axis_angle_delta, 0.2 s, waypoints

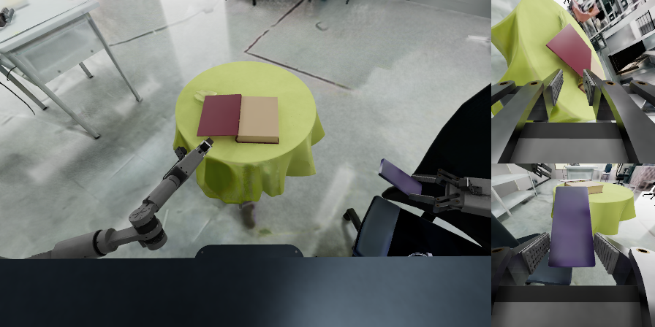R 331 -498 68, 42 79 -44, 88 -47 0, 63. L 481 140 85, 87 -27 -42, 16 -66 74, 30. Base. Camera 63 0 656, 52 1 -85, 0 -100 -2

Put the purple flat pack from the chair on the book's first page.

right position: 0.5 1.0 0.0; rotation: -0.53 0.81 -0.25 0.8; gripper: 2.1
left position: 0.0 0.0 0.0; rotation: -0.54 0.27 0.80 0.7; gripper: 3.2
base: 0.0 0.0 0.1
